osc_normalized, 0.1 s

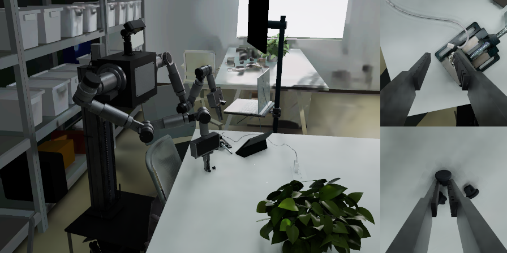R 436 -31 14, 7 7 -99, 50 86 10, 11. L 387 393 139, 28 -2 -96, 0 -100 2, 30. Camera 940 -1679 870, -32 88 -34, 94 34 0

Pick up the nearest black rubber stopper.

[0.006, 0.001, 0.000, 0.008, 0.000, -0.001, 1.00, 0.000, 0.000, 0.000, 0.000, 0.000, 0.000, 0.34]
